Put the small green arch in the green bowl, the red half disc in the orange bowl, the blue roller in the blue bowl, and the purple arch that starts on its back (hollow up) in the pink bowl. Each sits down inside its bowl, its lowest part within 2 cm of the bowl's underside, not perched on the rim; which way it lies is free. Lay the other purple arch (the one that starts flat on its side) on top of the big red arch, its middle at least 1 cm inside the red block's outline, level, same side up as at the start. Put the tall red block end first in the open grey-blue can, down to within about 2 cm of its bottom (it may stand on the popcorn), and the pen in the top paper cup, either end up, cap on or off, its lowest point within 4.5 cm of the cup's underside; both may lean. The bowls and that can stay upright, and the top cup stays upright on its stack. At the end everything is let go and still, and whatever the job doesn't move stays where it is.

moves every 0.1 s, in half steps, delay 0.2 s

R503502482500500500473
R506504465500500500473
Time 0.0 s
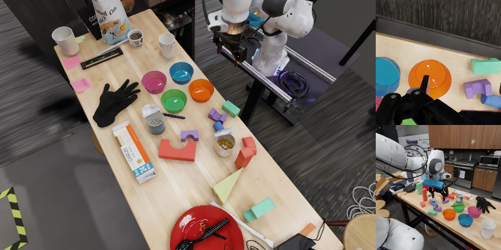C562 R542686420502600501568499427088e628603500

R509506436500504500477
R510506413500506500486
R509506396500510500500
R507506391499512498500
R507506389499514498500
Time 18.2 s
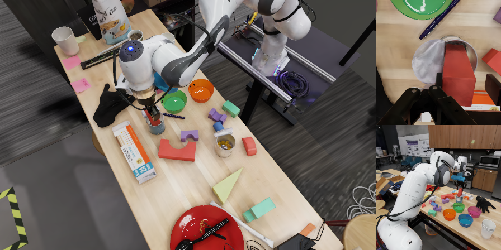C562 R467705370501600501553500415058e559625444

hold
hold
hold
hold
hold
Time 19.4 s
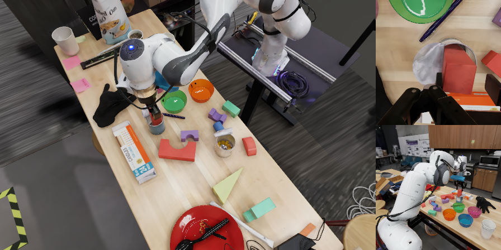C562 R468704371502600501552500415058e559623445

R532422488499510503500
R555436482500516500500
R577468478500522500500
R590496478500524500500
R595518481501526502481
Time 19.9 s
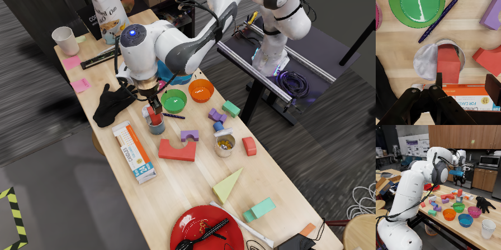C562 R472692369501600500547500412058e563620446

R593528483499526504481
R588538485499528504485
R586544487499528504495
R579552490497528505500
R570560490497528505500
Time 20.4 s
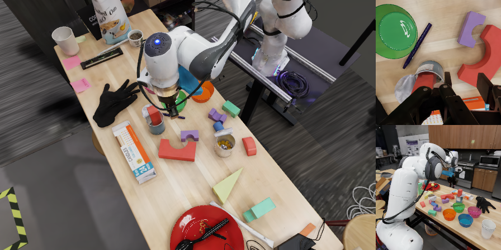C562 R489695364503600502532501405039e571614447

R559570494497526505500
R547570496497524505500
R531556499497520505500
R518548498497516505500
R510540499495512506500
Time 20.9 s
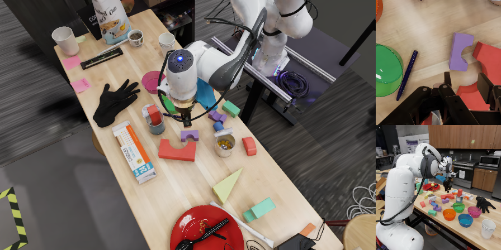C562 R502708362502600502515502401039e576611448

R506534498495510506500
R503530497497508505500
R501524497497506505500
R498522494497504505500
R496520495
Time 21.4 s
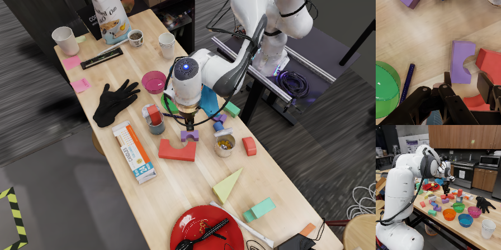C562 R504715362502600501509501400039e576611448

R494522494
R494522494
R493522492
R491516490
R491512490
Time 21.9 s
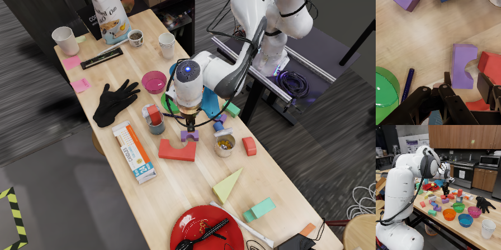C562 R505718363502600501507501400039e576611448

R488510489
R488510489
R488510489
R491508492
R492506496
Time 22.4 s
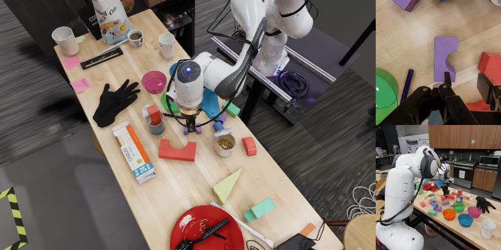C562 R505719362501600500507500400039e576611448

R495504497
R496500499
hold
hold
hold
